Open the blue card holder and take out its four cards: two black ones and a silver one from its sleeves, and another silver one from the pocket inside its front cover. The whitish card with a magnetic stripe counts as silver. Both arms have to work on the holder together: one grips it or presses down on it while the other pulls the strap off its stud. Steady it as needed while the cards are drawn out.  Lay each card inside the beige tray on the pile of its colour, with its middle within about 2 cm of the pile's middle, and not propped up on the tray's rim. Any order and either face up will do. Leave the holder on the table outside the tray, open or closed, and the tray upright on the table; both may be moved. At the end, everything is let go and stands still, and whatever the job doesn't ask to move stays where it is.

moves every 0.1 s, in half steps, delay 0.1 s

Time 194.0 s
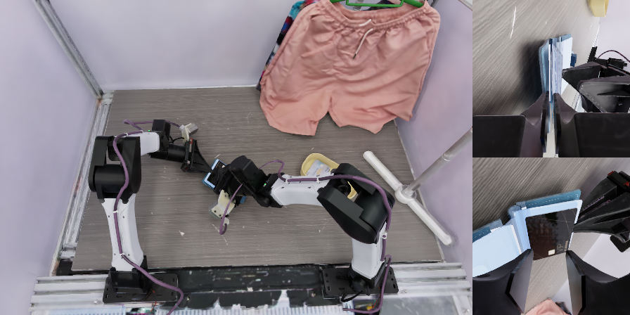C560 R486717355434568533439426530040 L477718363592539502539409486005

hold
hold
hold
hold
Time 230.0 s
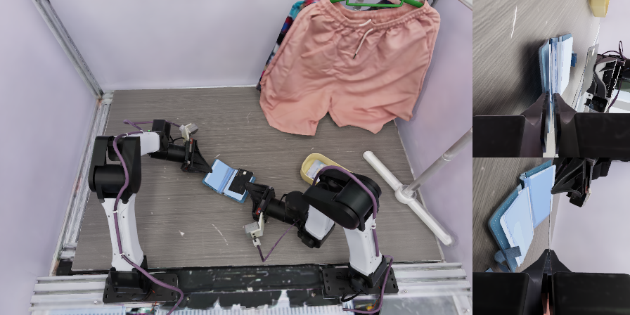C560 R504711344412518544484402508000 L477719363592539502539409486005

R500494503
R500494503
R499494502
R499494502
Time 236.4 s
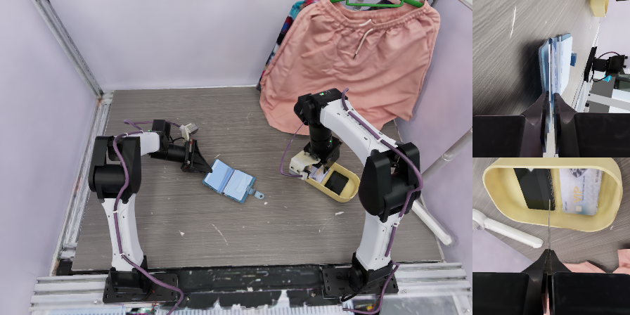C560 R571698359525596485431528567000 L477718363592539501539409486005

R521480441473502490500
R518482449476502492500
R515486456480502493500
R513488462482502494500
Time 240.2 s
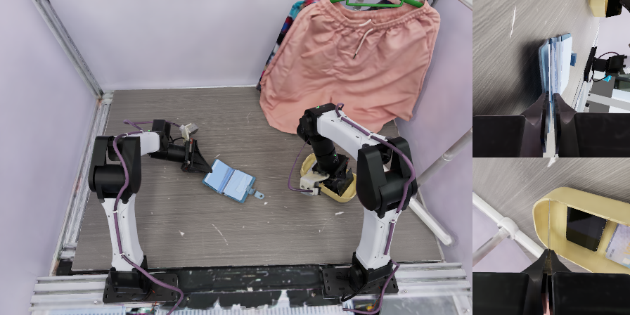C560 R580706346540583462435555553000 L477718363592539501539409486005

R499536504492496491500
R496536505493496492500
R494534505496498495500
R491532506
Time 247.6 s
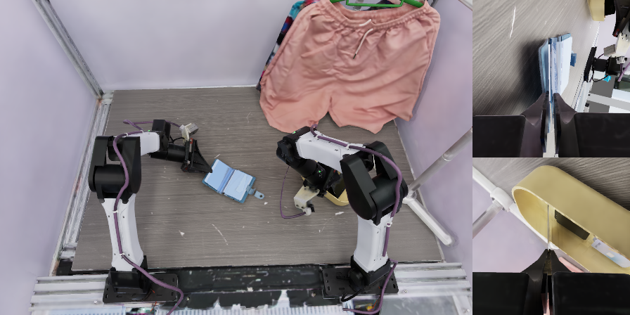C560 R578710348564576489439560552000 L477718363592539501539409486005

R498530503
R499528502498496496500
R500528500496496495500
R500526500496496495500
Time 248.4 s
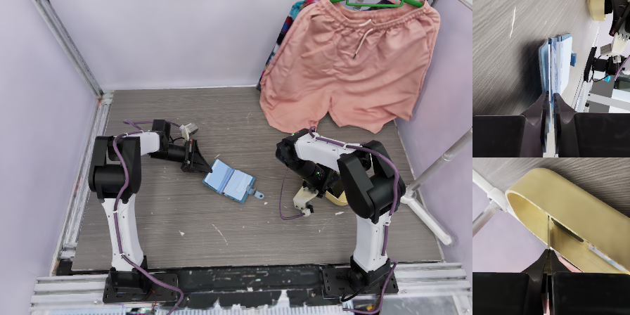C560 R578712348566575490439560552000 L477718363592539501539409486005

R499504502
hold
hold
hold
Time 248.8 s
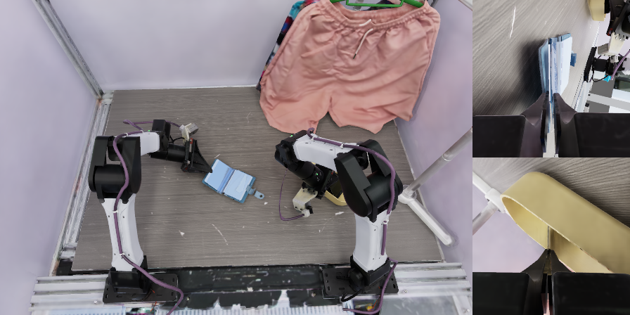C560 R578713348566575490439561551000 L477718363592539501539409486005

R500500500500500500514
R500500500500500500514
R500500500500500500513
hold
hold
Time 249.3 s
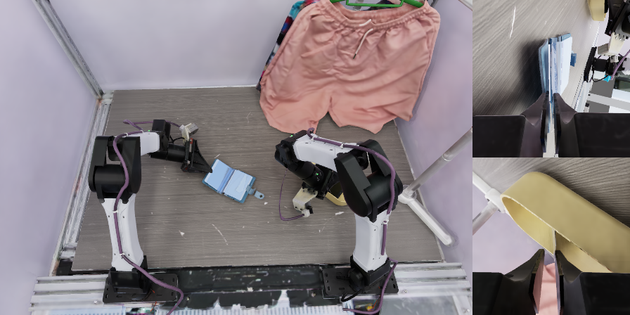C560 R578713348566575490439561551014 L477718363592539501539409486005

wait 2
R493492500
R487484501
R480478503
R478470503
R482464501493510512500
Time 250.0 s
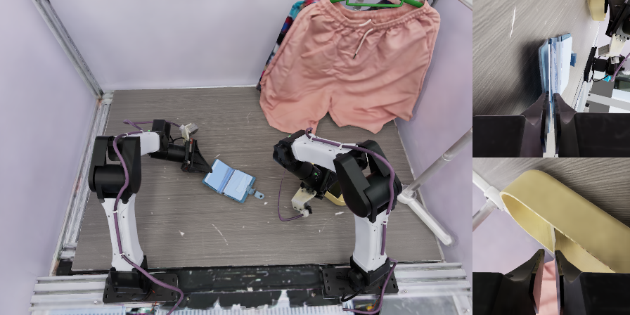C560 R576712349566575491438560550014 L477718363592539501539409486005

R486460495488520523500
R490458490481526536500
R492458484478530543500
R493456480476530547500
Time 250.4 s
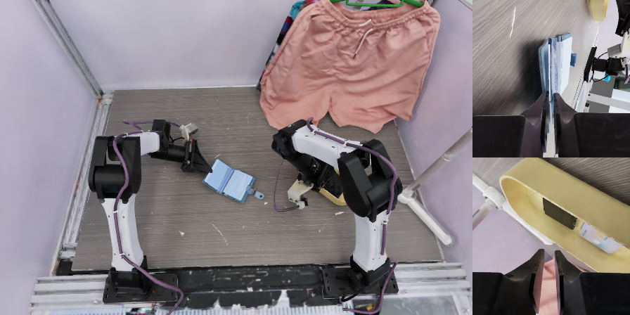C560 R574708351559580486437556553014 L477718363592539501539409486005

R487450478476528549500
R466450485489518549500
R448450489503508547500
R438454494511500543500
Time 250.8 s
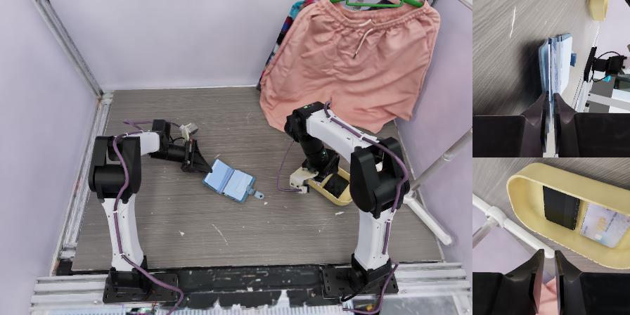C560 R574704351542587474434549557014 L477718363592539501539409486005

R437456498515498541500
R441462506517498537500
R453472510515500531500
R458474514515500526500
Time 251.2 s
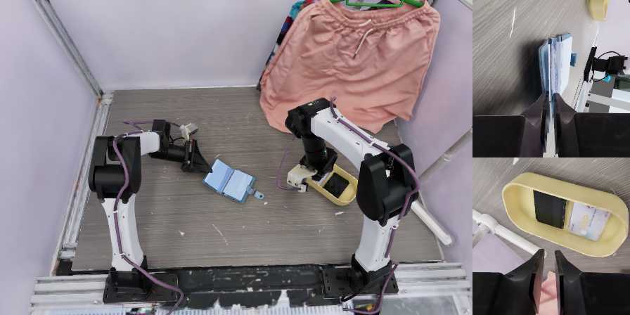C560 R567700350529593478428537559014 L477718363592539501539409486005

R458476514514500525500
R458474514517498525500
R459470515518498526500
R459468515518498526500
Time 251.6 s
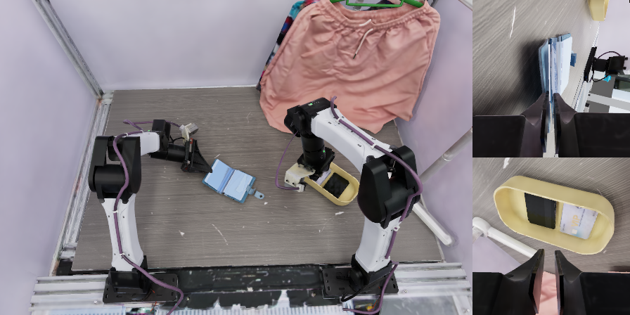C560 R564699351525595481426531559014 L477718363592539501539409486005

R461470513517500525500
R465476511513500522500
R469478509510500520500
R474478508509500519500
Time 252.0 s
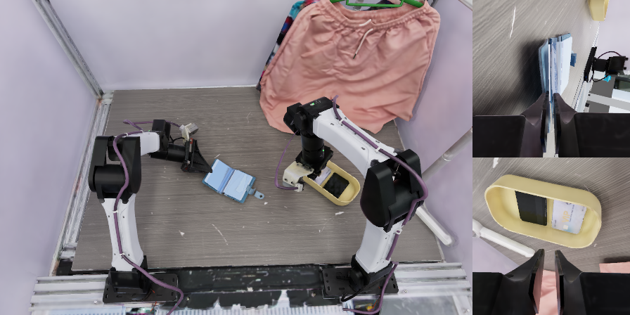C560 R562698352521597485424525560014 L477718363592539501539409486005

R477478508508500516500
R477478508508500516500
R480478507508500516500
R481478509509500514500
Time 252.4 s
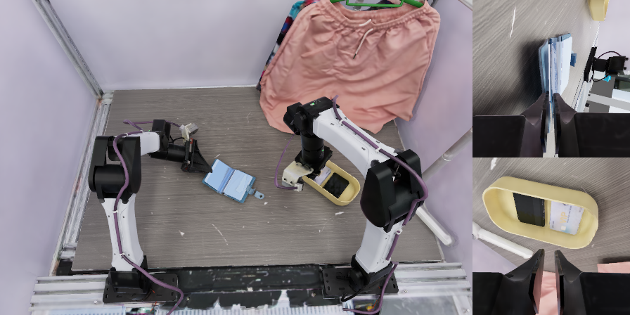C560 R561697352519597486423524560014 L477718363592539501539409486005

R485484507507500510500
R492494504504502505500
R496502502
R500506500
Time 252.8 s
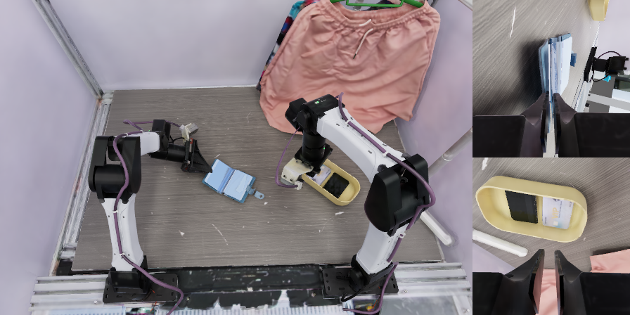C560 R559694353513599490422517561014 L477718363592539501539409486005

R500506500
R502506501
R503506500
R503506500
R503506500
R503506500
R503504500
R501504498
R475514489500496503486
R447522481504492505486
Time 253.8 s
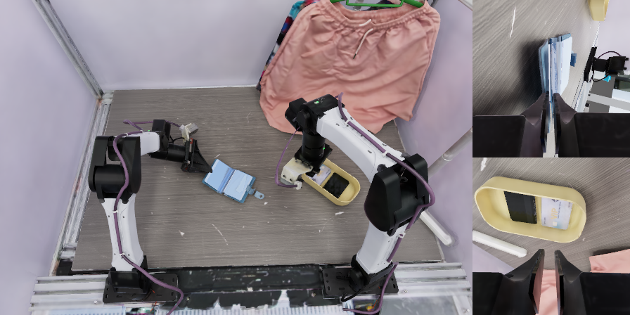C560 R558695353513599490422516561011 L477718363592539501539409486005

R424530472504490508492
R438524472504494508500
R439522475505496511500
R438522477506498512500
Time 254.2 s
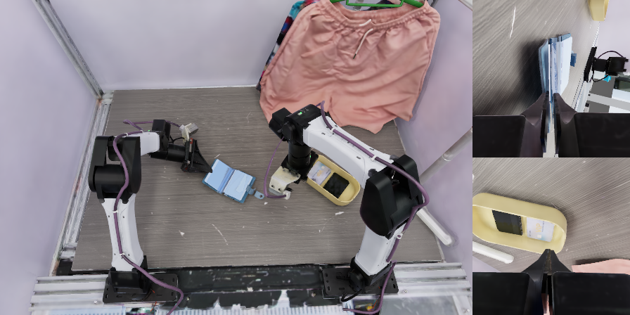C560 R548698350511599492418514555000 L477718363592539501539409486005

R426526473508496513500
R437520474506496512500
R436520476505498514500
R435522477505498514500
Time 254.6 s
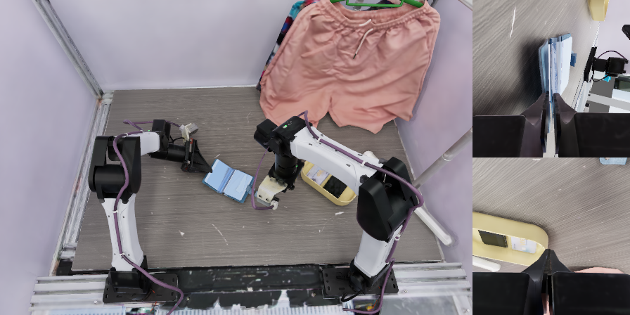C560 R538702346508600495415509551000 L477718363592539501539409486005

R424528472507496515500
R436526473505496511500
R437530474502496511500
R435532477502498511500
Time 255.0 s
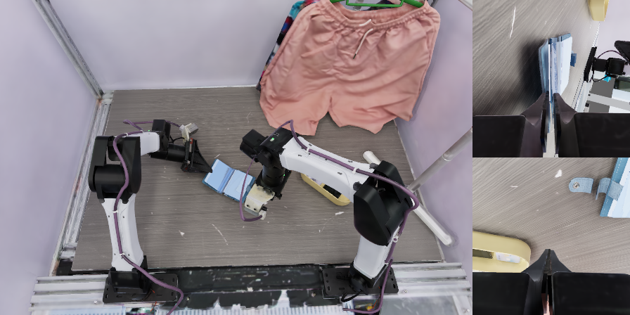C560 R527704343502600499412503547000 L477718363592539501539409486005

R423536473503496512500
R437532474503496510500
R449538492500500507500
R463544510
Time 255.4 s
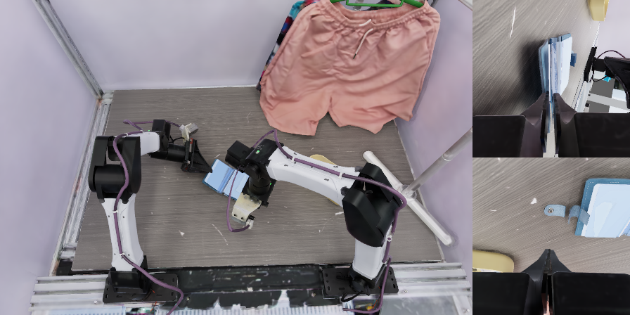C560 R517708339498600502410498543000 L477718363592539501539409486005

R472540514
R469532519500504503500
R464520518501504506500
R462516522502502507500
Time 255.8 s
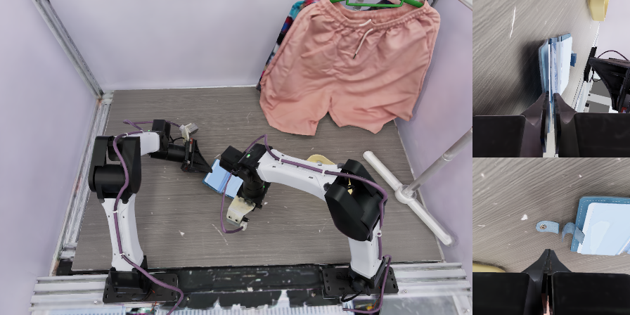C560 R514715340501600500410501544000 L477718363592539501539409486005

R467518515
R476518509
R480514507
R480512507
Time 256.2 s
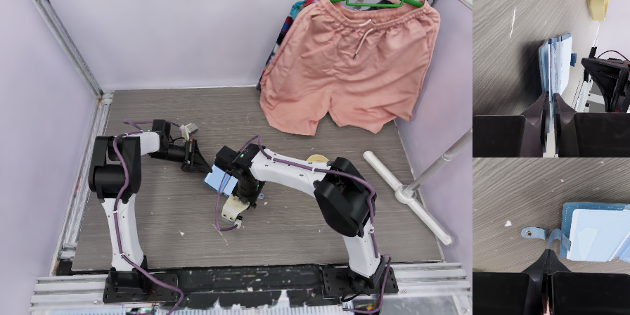C560 R511719342500600500410500545000 L477718363592539501539409486005

R480512507
R481512506
R482512507
R485506507
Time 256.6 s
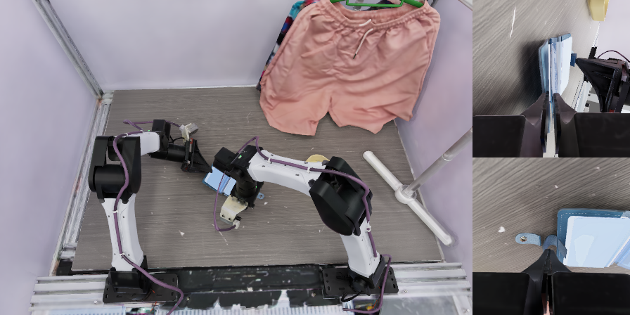C560 R510721342500600500410500545000 L477718363592539501539409486005

R486502505
R489498505
R489498505
R490498503
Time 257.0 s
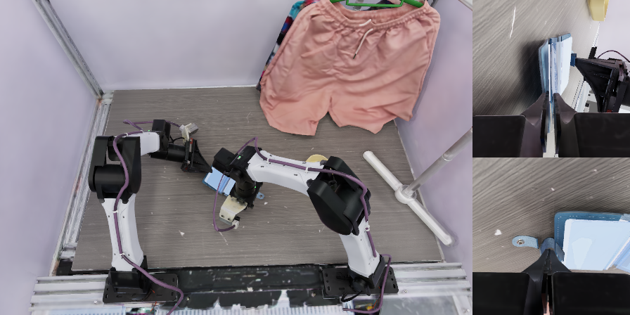C560 R509722343500600500410500545000 L477718363592539501539409486005

R490498503
R490498503
R492498501
R496500499
hold
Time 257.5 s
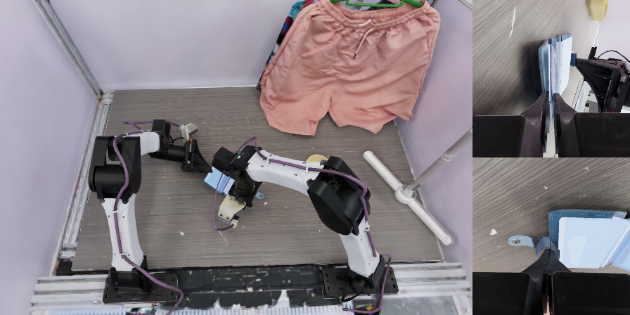C560 R508721343498600501411498545000 L477718363592539501539409486005

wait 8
R500506500
R496508502
R492512504
R488514506
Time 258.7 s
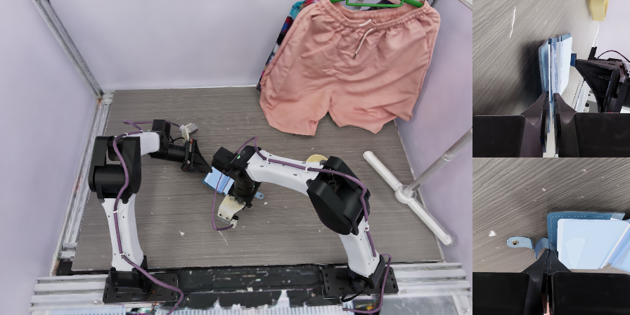C560 R508722343498600500411498545000 L477718363592539501539409486005

R488508506
R487498508
R488492509
R488492509
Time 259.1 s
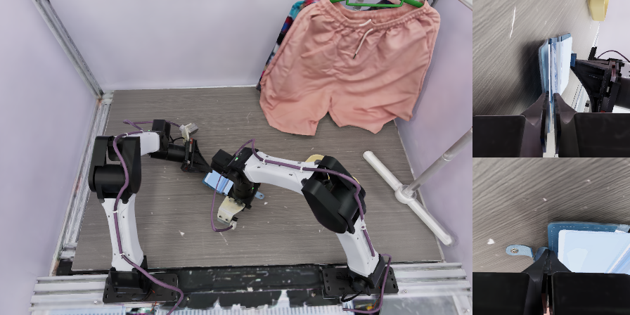C560 R507725343500600499411500545000 L477718363592539501539409486005

R490490510
R491490508
R492492507
R498496503
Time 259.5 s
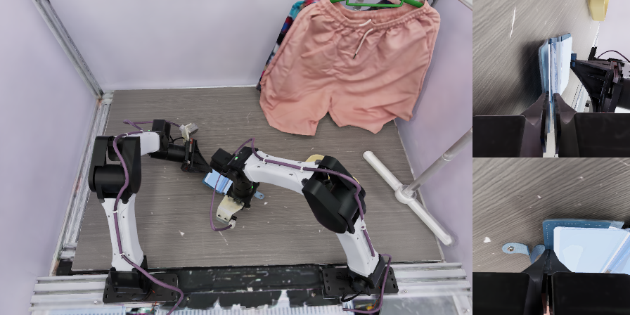C560 R506724344498600500411498545000 L477718363592539501539409486005

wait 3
R500504500
R499510502
R499514502
R500520500
R500518500
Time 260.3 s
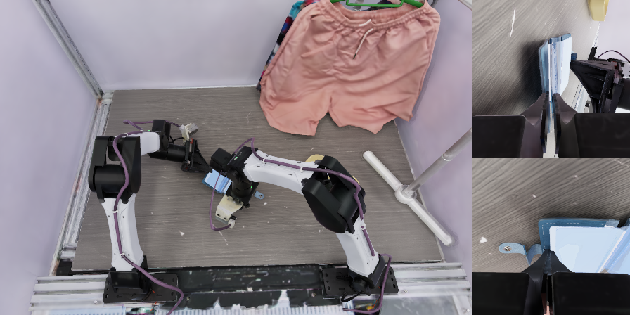C560 R506724344498600501411498545000 L477718363592539501539409486005

R500514500
R500514500
R500512500
R500512500
R500512500
R500512500
R503510500
R503510500
R503510500
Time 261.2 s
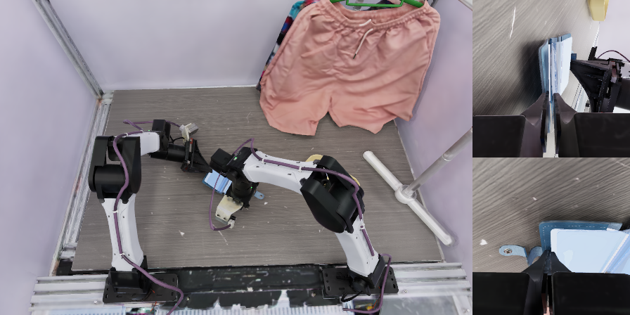C560 R506725344498600500411498546000 L477718363592539502539409486005

R504508498
R504508498
R504508498
R504506498
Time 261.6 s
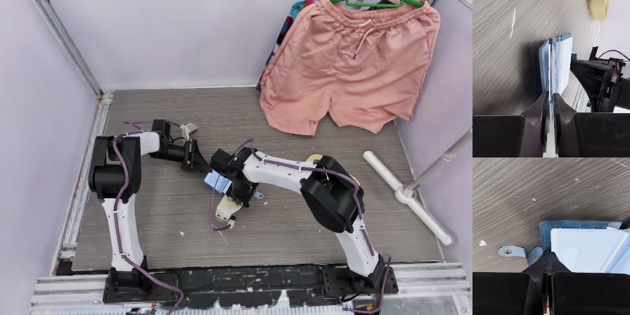C560 R506725344498600500411498546000 L477718363592539502539409485005

R504506498
R504506498
R504506498
R504508498
R504506498
R501506498500500497514
R500506500500500497507
R497506500500500497510
